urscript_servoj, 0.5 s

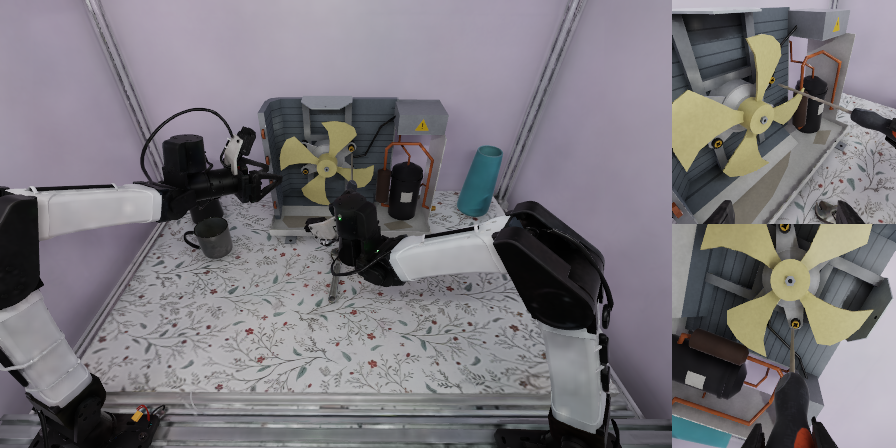R joints 54 116 75 34 52 -108, 422 -45 237, 100 3 -6, 4 40 91, 28. L joints -19 99 70 17 30 6, 456 142 278, 62 -76 -19, -77 -64 0, 60. Camera -176 -38 661, 77 4 -64, 4 -100 -1
servoj([0.9361, 2.0179, 1.3064, 0.6005, 0.9058, -1.8931]) # right
rq_move(177) # right
servoj([-0.3400, 1.7308, 1.2133, 0.2932, 0.5214, 0.0987]) # left
rq_move(91) # left

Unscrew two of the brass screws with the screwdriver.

servoj([0.9556, 1.9699, 1.2736, 0.5735, 0.9174, -1.8749]) # right
rq_move(255) # right
rq_move(90) # left
